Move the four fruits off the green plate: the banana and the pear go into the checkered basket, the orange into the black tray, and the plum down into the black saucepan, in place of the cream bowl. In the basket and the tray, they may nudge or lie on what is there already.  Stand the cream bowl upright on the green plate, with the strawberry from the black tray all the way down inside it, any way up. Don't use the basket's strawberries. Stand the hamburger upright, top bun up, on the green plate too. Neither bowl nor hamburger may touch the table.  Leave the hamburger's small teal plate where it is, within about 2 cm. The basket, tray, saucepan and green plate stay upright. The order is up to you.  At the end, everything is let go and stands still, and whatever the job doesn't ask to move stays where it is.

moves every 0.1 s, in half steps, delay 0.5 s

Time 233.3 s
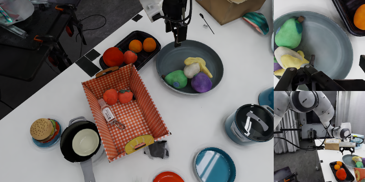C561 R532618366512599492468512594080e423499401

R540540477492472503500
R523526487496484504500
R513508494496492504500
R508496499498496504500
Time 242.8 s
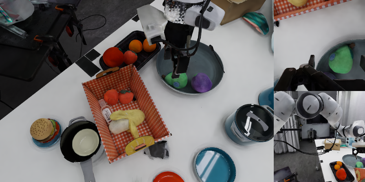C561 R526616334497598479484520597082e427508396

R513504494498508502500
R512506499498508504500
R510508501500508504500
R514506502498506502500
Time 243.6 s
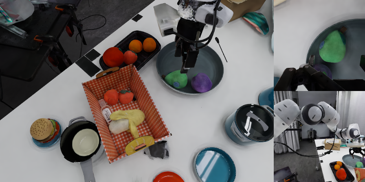C561 R534622341495597476493523597082e434516400

R502492498
hold
R496502500
R494502501
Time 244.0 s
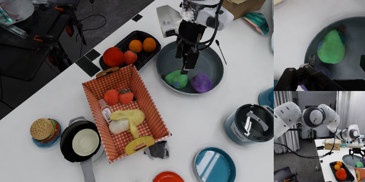C561 R535624341493597476495524597082e435519400

R494502501
R496502500
R496502500
R496502500
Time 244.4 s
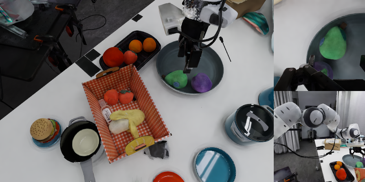C561 R536622341494597475496525597082e435520400

R496500500
R496500502
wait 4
R500496502
R503520494502502498500
R508544485
R508566479
R509584475
R511584477
R512576481
R517550486
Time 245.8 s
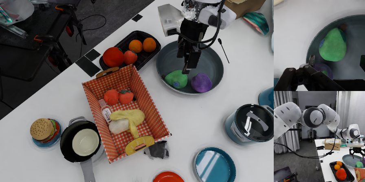C561 R536623341493597475496524597082e435520399

R519526490
R523510489
R523504489
R523504491
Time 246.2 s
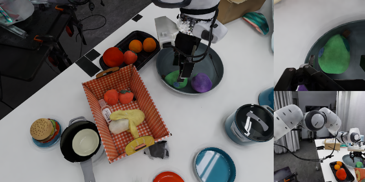C561 R533633339492597476496523597082e436524398

R519506492
R517508492500502496460
R513510494500502496460
R509508495500502498460
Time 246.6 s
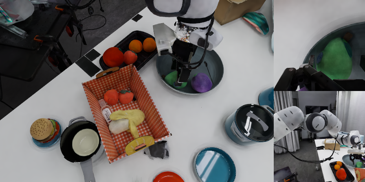C561 R533637338492597477496523597082e437527397

R506506497500502498460
R502504502500502500460
R498506502502502500460
R496504504502502500460
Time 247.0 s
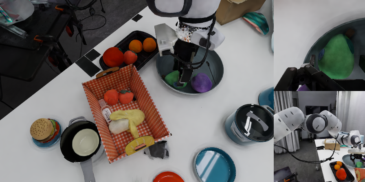C561 R534637338494597476496524597075e437528397

R496504504502500500460
R496504504
R496504504
R496504504
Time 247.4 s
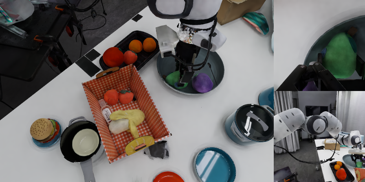C561 R536638337495597476497524597057e437530397

R496502504
R496502504
R496502504
R496502504
R496502502
R496502502
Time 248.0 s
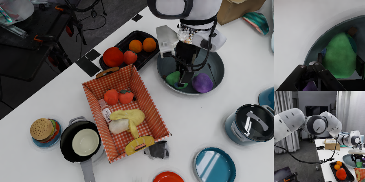C561 R536638337495597476497524597057e437530397

R489474507
R481446510
R475394511
R471342509
R454308501502498502490
R433296495506496503490
R386326472513494505490
R350360452517494504490
R322412433521492504490
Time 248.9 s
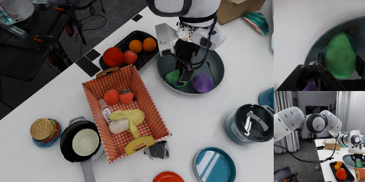C561 R535634337496597476498524597057e436525397

R309448425522490502490
R313482426522488500490
R323504427520488496490
R350540440518488496490
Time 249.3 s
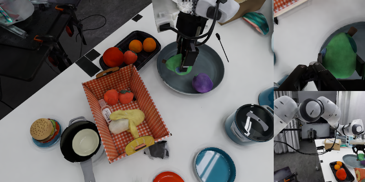C561 R530610334498598478498521598057e429509397

R376566449515488494490
R420582473511490495490
R458588487508490495490
R488574501504492496490
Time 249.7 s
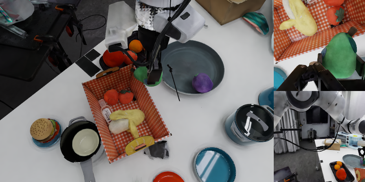C561 R504605319497599490496510599057e416497392

R501558510502492496490
R509528507500494496490
R508506503500494498490
R507498505
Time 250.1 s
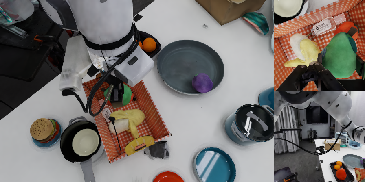C561 R484618311498600498494502600057e410495385

R505498506
R505498506
R505498506
R504498504
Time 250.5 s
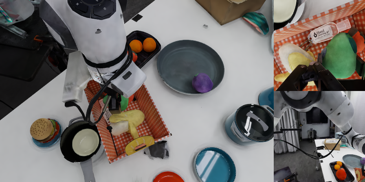C561 R482627311499600499493501600057e411499383

R504498504
hold
hold
hold
hold
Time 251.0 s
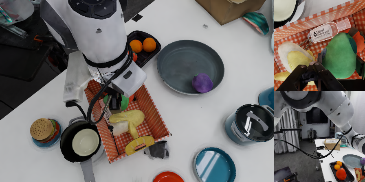C561 R482627311499600499492501600057e411499383

hold
hold
R498498496
R498498496498500500517
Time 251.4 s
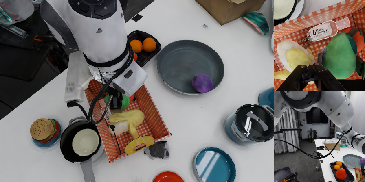C561 R483627312500600499491501600057e411499382

R498498496498500500517
R498496496498500500517
R498496496498500500512
R494470497
R490444501
R490408501
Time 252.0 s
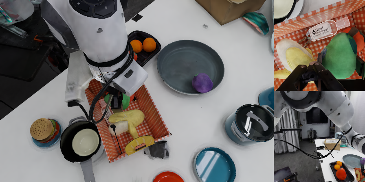C561 R483627312500600499490501600060e411499382

R488378503
R472382487496508502500
R456398469490516503500
R428436432481534506460
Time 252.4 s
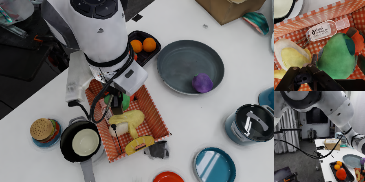C561 R483627312500600499490501600074e411498383

R407468406471550507460
R398494393465560508460
R401508386458564507460
R416522397460560504464
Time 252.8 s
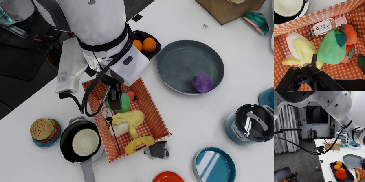C561 R483614310501600498491502600074e407494385

R433536403462554502473
R456544428472540501482
R472548451478530500491
R491530471486518500500
